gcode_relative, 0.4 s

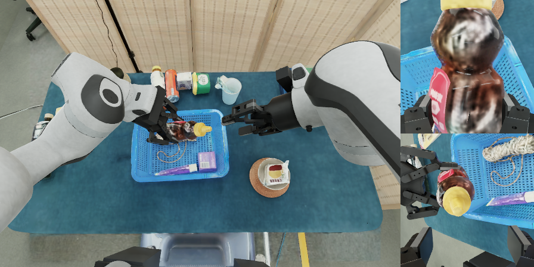R 452 -72 355, -2 74 -67, 1 -67 -74, 65. L 469 88 250, -3 -62 -79, -99 10 -4, 51. Camera 228 -14 834, 38 5 -92, 10 -99 -1

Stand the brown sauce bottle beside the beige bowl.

T2 G91 G1 X-7.9 Y-16.7 Z-0.5 A-1.8 B1.4 C3.0 S11.3
